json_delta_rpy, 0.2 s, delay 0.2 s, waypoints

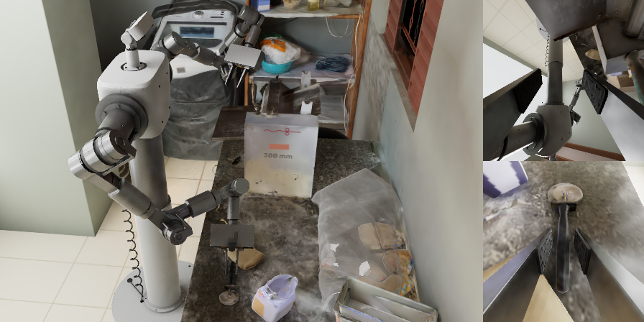R 368 -276 22, 4 -70 -71, -100 -6 0, 28. L 300 411 464, -31 -63 -71, 88 -47 3, 55. Camera 537 -1562 1411, -8 82 -56, 99 10 0

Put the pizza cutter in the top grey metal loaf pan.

{"right": {"position": {"x": 2.0, "y": -19.9, "z": 50.0}, "rotation": {"roll": -5.8, "pitch": -3.1, "yaw": -3.1}, "grip": 0.15}, "left": {"position": {"x": -0.5, "y": -0.7, "z": -0.1}, "rotation": {"roll": 0.3, "pitch": -0.4, "yaw": 0.1}, "grip": 0.59}}
